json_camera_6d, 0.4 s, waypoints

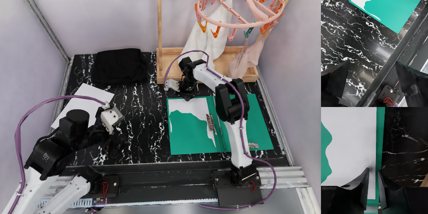R 141 -50 1025, -24 49 84, -5 -87 49, 18. L -146 95 683, 66 -17 73, 61 69 -39, 91. Camera 899, -1 -48 -88
{"right": {"position": [0.141, -0.050, 1.025], "rotation": [-0.969, -0.073, -0.238, -0.055, -0.870, 0.490], "gripper": 0.018}, "left": {"position": [-0.146, 0.095, 0.683], "rotation": [0.440, -0.704, -0.557, 0.609, 0.690, -0.391], "gripper": 0.091}}

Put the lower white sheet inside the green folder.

{"right": {"position": [0.140, -0.082, 0.967], "rotation": [-0.969, -0.073, -0.238, -0.056, -0.869, 0.491], "gripper": 0.018}, "left": {"position": [-0.146, 0.095, 0.682], "rotation": [0.440, -0.704, -0.557, 0.608, 0.690, -0.392], "gripper": 0.091}}
